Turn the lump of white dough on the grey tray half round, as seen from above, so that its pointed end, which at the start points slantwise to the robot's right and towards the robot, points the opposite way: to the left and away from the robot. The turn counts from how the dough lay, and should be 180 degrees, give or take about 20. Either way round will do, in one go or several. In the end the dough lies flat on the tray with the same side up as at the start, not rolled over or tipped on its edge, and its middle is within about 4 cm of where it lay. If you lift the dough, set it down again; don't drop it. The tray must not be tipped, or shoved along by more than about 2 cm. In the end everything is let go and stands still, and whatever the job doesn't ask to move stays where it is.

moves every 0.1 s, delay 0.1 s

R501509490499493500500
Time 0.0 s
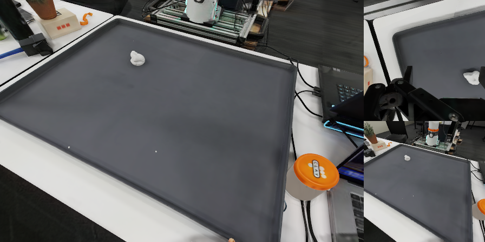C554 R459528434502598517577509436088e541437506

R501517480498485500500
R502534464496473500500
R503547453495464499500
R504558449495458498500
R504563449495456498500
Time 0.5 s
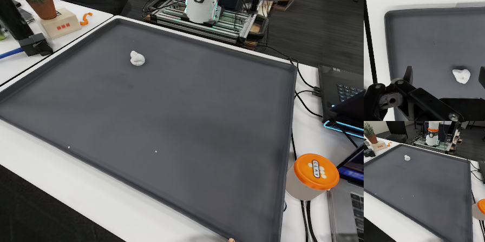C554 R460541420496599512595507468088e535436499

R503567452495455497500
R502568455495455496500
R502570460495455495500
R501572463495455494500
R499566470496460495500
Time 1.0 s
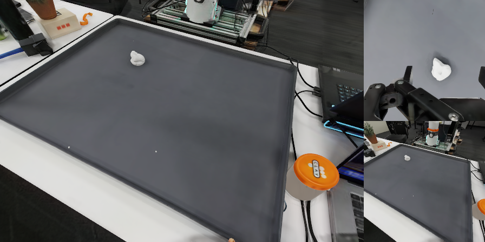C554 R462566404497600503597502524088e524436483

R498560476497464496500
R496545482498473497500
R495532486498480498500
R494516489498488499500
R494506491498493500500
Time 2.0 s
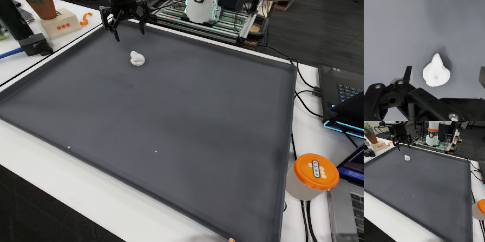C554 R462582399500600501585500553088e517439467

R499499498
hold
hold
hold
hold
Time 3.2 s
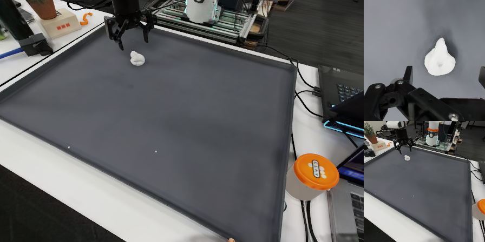C554 R466589392500600499584501554088e516442459

R499532497
R499518497
R499508497
R500502497500500499460
R500500497500500499460
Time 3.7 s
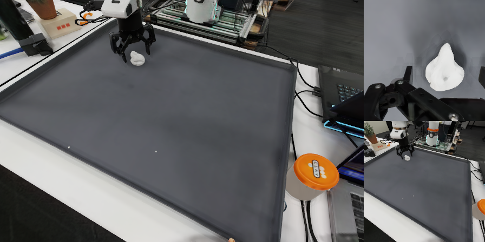C554 R466597391499600500584501554086e514446451

R501500498500500499460
R502501499500500499460
R502501500500500499460
R501501501501500499460
R501501501501500499460
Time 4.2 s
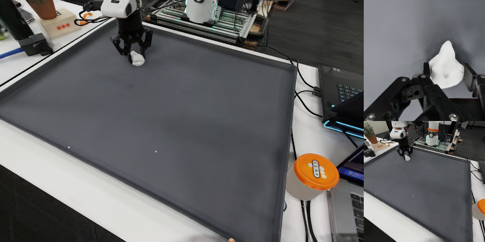C554 R466597391499600500584501554042e513446451

R501502501501500500460
R501502501501500500460
R501502501501500500460
R501502501
R501502501
R501502501
R501502501
R501502501
R501502501
R501502501
R501502501
R501502501
R501502501
R501502501
R501502501
R501496501
R501491501
R501486501501508500490
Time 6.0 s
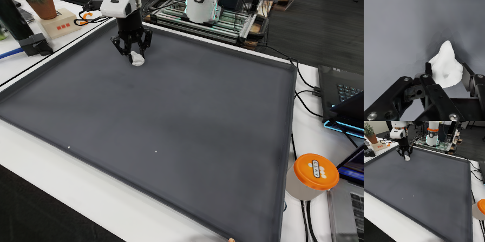C554 R466597391500600500584500554042e513446451

R501482501500516500490
R500481501500531500490
R500481501499544501490
R500482502499556501490
R502485502499564501490
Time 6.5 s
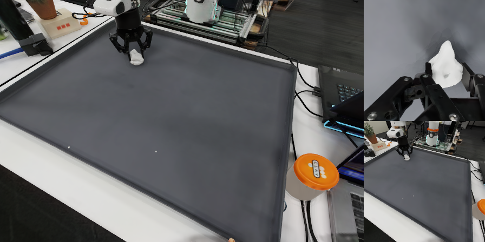C554 R465595390500600501598500518042e514445452

R503486502499569501490
R504488502499572500490
R504488502499573500490
R504489503499574500490
R504490503499574500490
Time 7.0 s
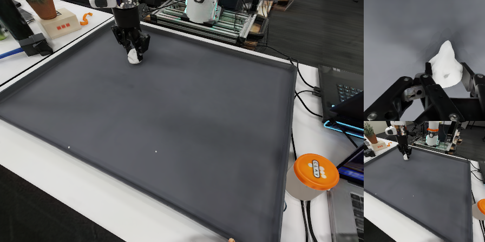C554 R465594390500600502576501435042e516445451

R504491502498574500490
R505492502498575500490
R505493502498575500490
R505494502499573499490
R505495502499570499490
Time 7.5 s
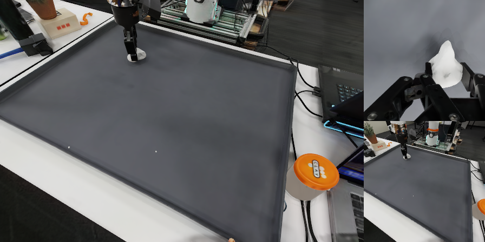C554 R465593391499600501484501401042e519445451

R504497502499564499490
R503499501499559500490
R502502500499551500490
R502504500499544500490
R502506500499534500490
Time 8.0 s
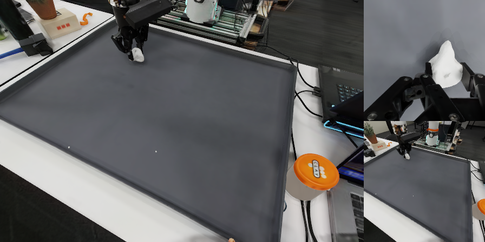C554 R465594391500600501430500429042e521445449

R500506499499526500490
R499504498499516500490
R498503497498510500490
R499502496498506501490
R499501496498504501490
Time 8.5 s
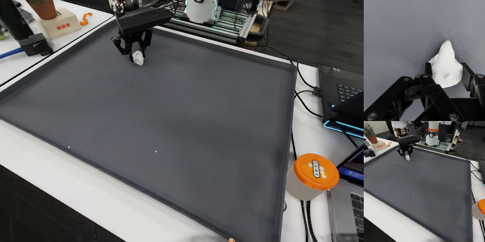C554 R466597392501600501417501444042e522447446

R499501496498503501490
R499501496498503501490
R499501496499503501490
R499501496499503501490
R499501496499503501490
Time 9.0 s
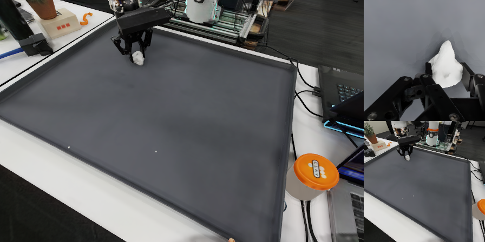C554 R466597392501600501417501445042e522447446

R499501496499503501490
R499501496499503501490
R499501496499503501490
R499501496499503501528
R499501496499503501528
R499501496499503501528
R499500496499502501521
R500499496498502501512
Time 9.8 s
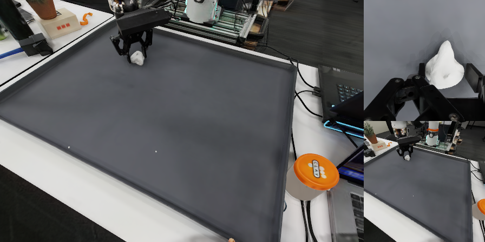C554 R465597392501600501416501446068e522447445

R500498497
R501497499
R501497501
R501498502
R501498502
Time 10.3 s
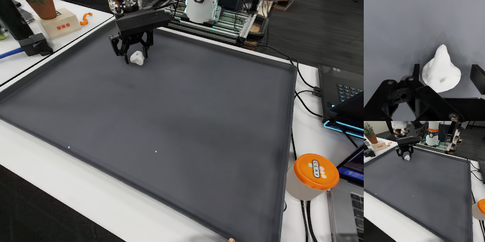C554 R465597390500600500415500447070e523448445

R501498503
R501498503
R501498503
R502486503500500500518
R502473502500499500518
R503457501500499499516
R505445502500499498506
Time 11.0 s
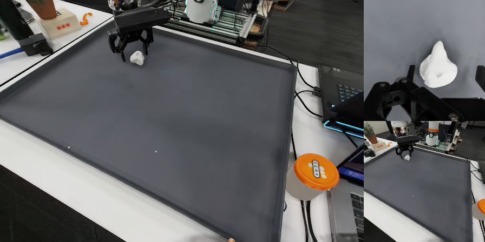C554 R464593390498600500415498447089e523446449

R506450503
R507460505500500497500
R507476506
R505488507
R503495506
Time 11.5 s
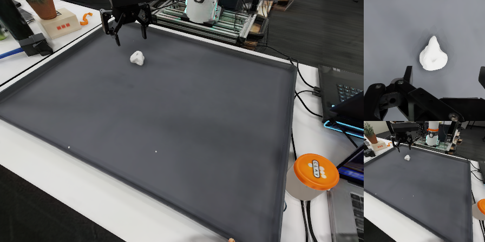C554 R465580390500600497415499447088e521440461

R501498505
R500498504
R499497504
R499497503
R499497501
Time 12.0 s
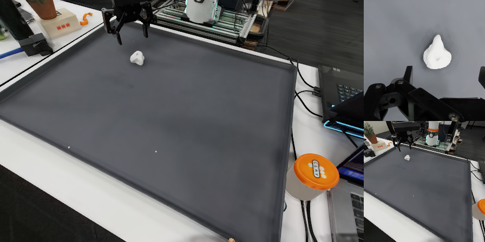C554 R466580391500600499415500447088e521439462

R499497500
R499497499
R499498498
R499499498
R499500498
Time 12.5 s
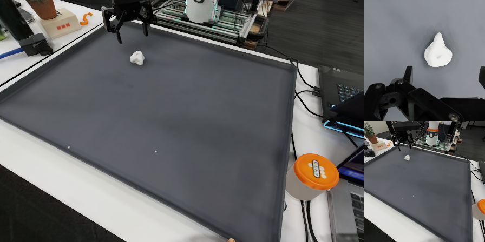C554 R466579391500600500415500447088e521439463

hold
hold
hold
hold
hold
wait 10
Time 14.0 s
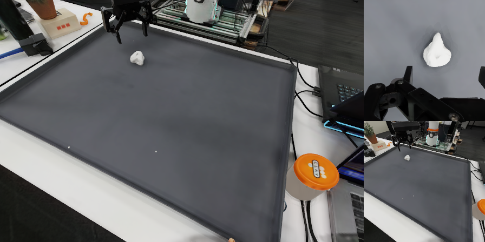C554 R465579391500600500416500446088e521439463

hold
hold
hold
hold
hold
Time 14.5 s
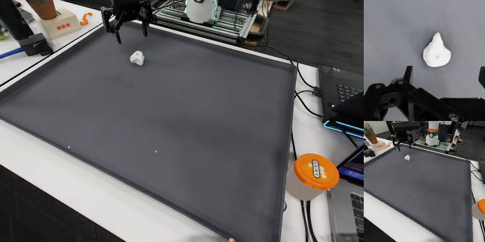C554 R465579391500600500416500446088e521439462

hold
hold
hold
hold
hold
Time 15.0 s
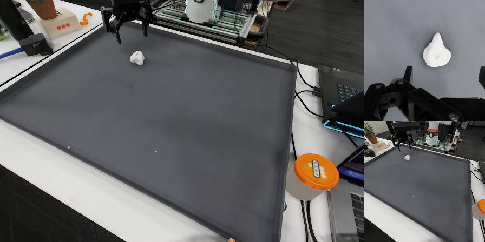C554 R465579391500600500416500446088e521439462

done
